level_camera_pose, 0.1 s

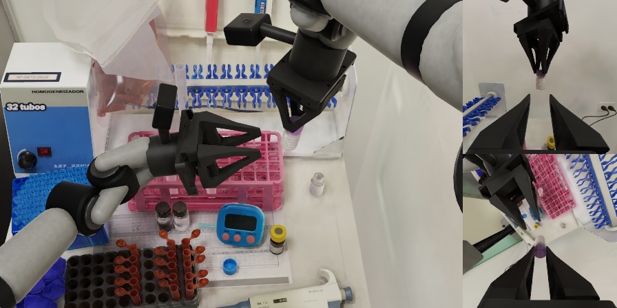R 78 534 491, -15 99 -1, 53 9 84, 19. L 27 582 492, 97 -23 -3, -3 -2 -100, 34. Camera 786, 0 78 63, 100 0 0
R520633373485599499553509584019 L507646373597477497497498400034

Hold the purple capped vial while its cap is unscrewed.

R520633373485599499553509584008 L513645373597478496496498400035
